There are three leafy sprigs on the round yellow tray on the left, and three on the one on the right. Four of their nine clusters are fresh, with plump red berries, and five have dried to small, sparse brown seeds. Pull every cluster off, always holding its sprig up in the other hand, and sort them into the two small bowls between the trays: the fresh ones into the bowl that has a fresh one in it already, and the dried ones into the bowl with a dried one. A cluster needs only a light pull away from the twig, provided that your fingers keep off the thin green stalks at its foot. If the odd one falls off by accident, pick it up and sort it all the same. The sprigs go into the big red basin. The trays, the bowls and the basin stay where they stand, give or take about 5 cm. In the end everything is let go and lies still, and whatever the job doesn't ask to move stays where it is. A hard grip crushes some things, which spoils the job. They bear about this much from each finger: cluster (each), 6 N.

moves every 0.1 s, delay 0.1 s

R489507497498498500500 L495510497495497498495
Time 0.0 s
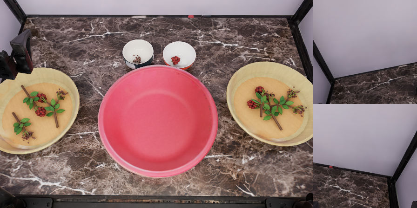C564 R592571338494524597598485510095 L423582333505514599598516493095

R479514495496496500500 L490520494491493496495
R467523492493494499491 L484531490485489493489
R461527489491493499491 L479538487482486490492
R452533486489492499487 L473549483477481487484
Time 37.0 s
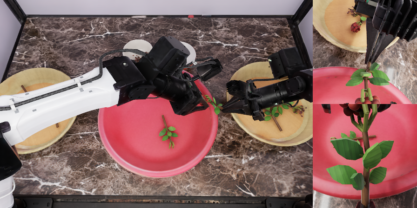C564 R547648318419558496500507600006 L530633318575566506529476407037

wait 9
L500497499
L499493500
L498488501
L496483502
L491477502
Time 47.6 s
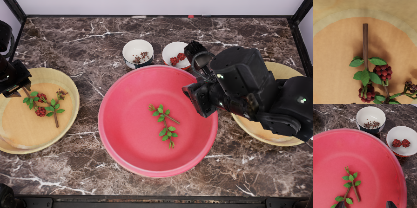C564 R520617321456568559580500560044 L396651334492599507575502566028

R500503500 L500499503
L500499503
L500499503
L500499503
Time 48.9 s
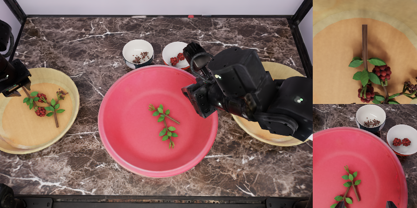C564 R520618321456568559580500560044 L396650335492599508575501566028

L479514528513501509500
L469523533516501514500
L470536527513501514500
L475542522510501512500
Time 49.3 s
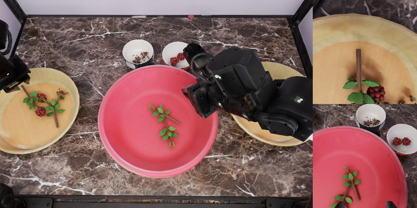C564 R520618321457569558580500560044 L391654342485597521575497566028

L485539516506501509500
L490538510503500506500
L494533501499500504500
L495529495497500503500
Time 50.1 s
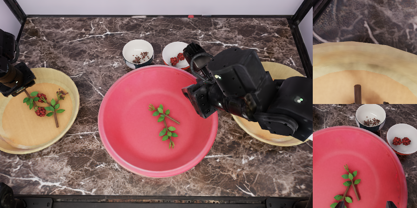C564 R520618321457569558580500560044 L388664347481594527576496565028

L496516491495499503500
L496516491495499503500
L497515492496500502500
L498510494497500502500
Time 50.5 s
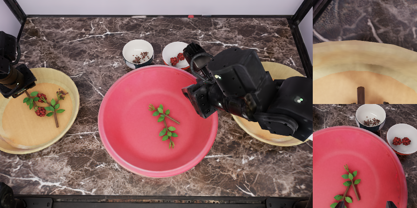C564 R520618321457569558580500560044 L387667345480595525576499565028

L499503498
L499499502
L500498502
L500498502
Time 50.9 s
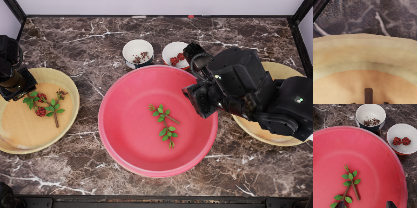C564 R520618321457569558580500560044 L387668344478595523576502565028

L501498502
L501498502
L501498502
L500498501
L500498502
L500498501
L501498501
L500498502
L500499501
L500499501
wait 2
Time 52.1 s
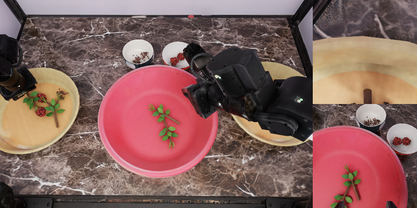C564 R520618321456569558580500560044 L386668344478595524576501565028

L500500500500500499472
L500500500500500499472
L501500500500500499485
L501500500500500499495
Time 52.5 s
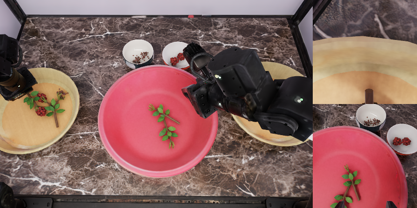C564 R520618321456569558580500560044 L386668344478595524576501565006

L501500500500500499495
L501500500500500499495
L501493500
L501485500
L501469499499499498495
L501457497498497497495
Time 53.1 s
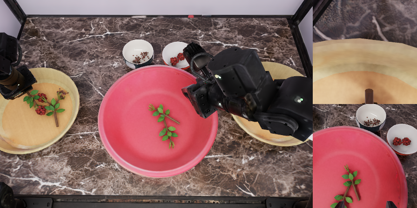C564 R520618321456569558580500560044 L387666345479595523576501565006

L518446491495492493495
L535441483491487488495
R492501499500497500500 L560454472488484486495
R484502498500494500500 L580471462486484485495
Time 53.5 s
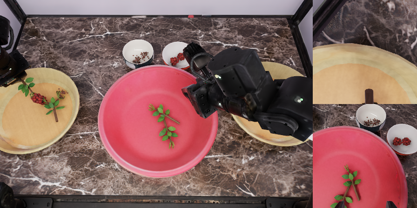C564 R520618321456569558580500560044 L393648349484596521571496571006

R466506495501488501500 L590489453483483485495
R451511492501483500500 L590495452483482486495
R435514489501477501500 L584493459485480488495
R425513487502474502500 L581494463485479489495
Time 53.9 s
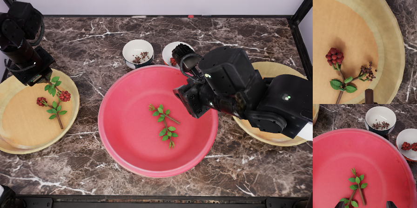C564 R510620319450569552572500569044 L422644339496599510564495577006

R428508488503474503500 L573495466486480490495
R433506488503475503500 L565496468486481491495
R447504489503479503500 L548497472488484493495
R457502491503483503500 L536497477490486495495
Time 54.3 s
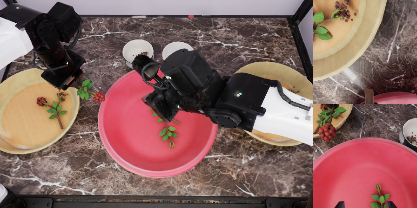C564 R493623318440569542558501582044 L442642334504600502555496583006

R467503491502486503500 L526499480491489497495
R471503491502488502500 L523499482492491498495
R479503493501491502500 L516500484493493499495
R485503494501494501500 L509501486494495500495
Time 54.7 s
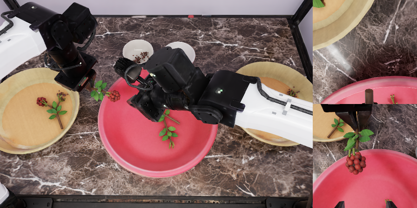C564 R483624317434567535547501588044 L452641331509600498547497588006

R490503494501495501500 L502502488495496500495
R491502495501496501500 L500502490495497501495
R492502496501497501500 L500502491496498501495
R492502496501497501500 L500502491496499501495
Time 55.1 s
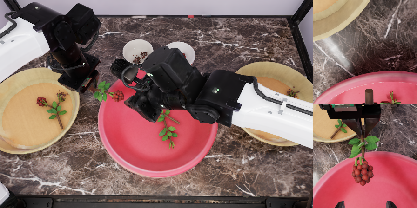C564 R483624316434567534546501589044 L453641330510599497545498589006

R493503496 L500502492496499501495
R495502498 L500502493497500501495
R497501499 L500502495
L500501498
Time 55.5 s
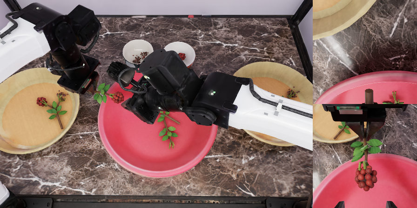C564 R481625315432566532544501590044 L453641328509599495544501590006

hold
hold
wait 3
R500502501502498498505
R498504502504497497505
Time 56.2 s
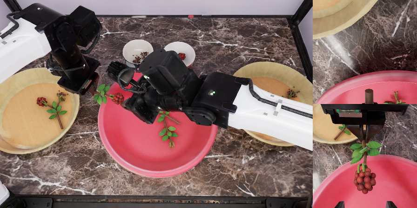C564 R481624315432566532543500590045 L453641328509599494544502590006

R495507503509492495500
R492509504513488494500
R489510506515487494500
R486509507515488494500
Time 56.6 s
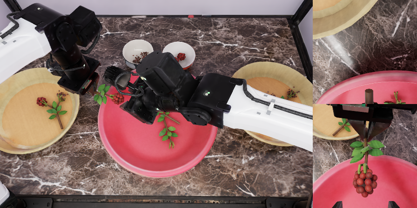C564 R479628316433567532537492593048 L453641328509599494544502590006

R483509508511491497500
R481510509507494498500
R485508508504497500500
R488506507
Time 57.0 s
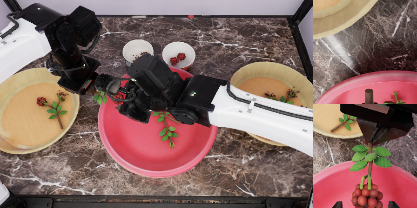C564 R474633318433567532527482595048 L453641328509599494544502590006

R494501504
R496496503
R497494502
R498495501
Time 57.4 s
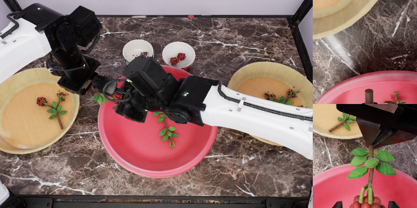C564 R473634319433567532527482595048 L453641328509599494544502590006

R499496501
R499497501
R499497501
R499497500
R500499500501501500483
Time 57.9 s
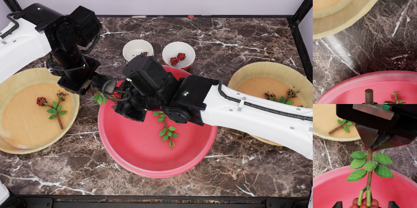C564 R472633319432566532527481595048 L453641328509599494544502590006

R500500500500500499483
R501501500500500499488
hold
hold
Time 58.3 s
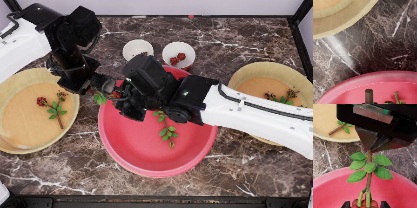C564 R472633319432566532527481595032 L453641328509599494544502590006

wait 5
R502497498
R503493497
R506489495
R508485493
R513482489
R519478486
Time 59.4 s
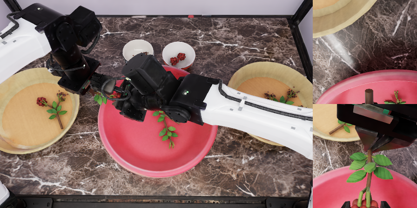C564 R472633319433567532526481595032 L453641327510599493544502590006

R532477483
R543478481 L498500501
R550486507498503500500
R552498535495506499500
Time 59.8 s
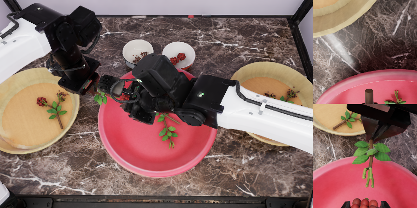C564 R480628315433567532526481595032 L453641327509599493544502590006

R553512563491509496500
R559524577488510494500
R556526575487508493500 L509501498501503500495
R550526570486506494500 L518502497503507500495
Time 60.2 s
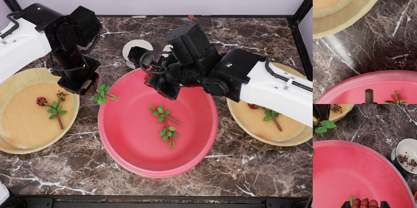C564 R498629339439571537539486591032 L453641328509599493544502590006

R548525565486505494500 L542504493507517502495
R548524564485505494500 L565506490512526502495
R545527560486504495500 L583509491516534502495
R541529556487504495500 L589512491518538502495
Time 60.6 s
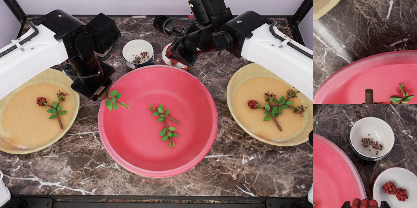C564 R510633362445576536546491588032 L464643324505600497559499581006

R532540535487502495500 L578520497518537502495
R522548518487501494500 L568527501518535502495
R514552499488499494500 L547536504517530501495
R505547493490498495500 L535540508516526500495
